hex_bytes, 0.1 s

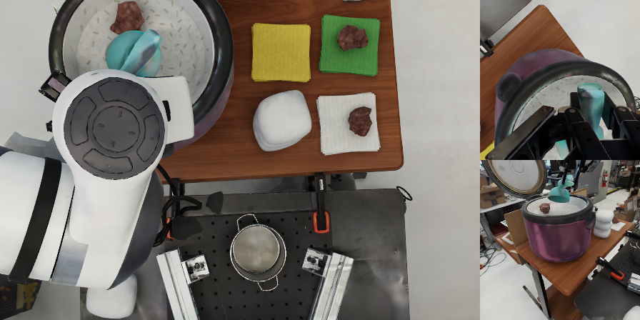R -168 706 107, -27 95 17, -77 -32 56, 25. Camera 1003, 2 100 7, 100 -2 0

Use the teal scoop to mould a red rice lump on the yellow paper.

7DB8467E37C08408DDFF2
